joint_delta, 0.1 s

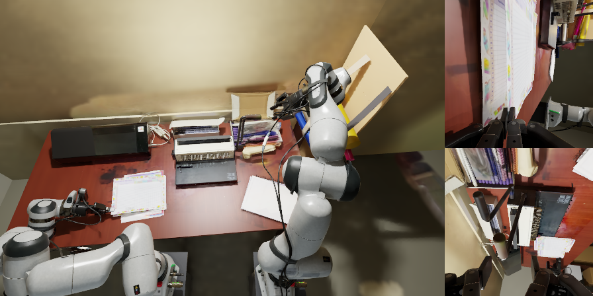R joints -4 22 -16 -81 50 86 58, 650 -274 396, 3 71 -70, -99 -7 -12, 54. L joints -74 -64 134 -100 4 88 46, 281 565 41, 8 -94 -34, 7 -34 94, 5. Camera -115 -10 1234, 55 -1 -83, -1 -100 1

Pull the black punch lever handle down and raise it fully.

R500500500500500500500499 L527549478433524569513495
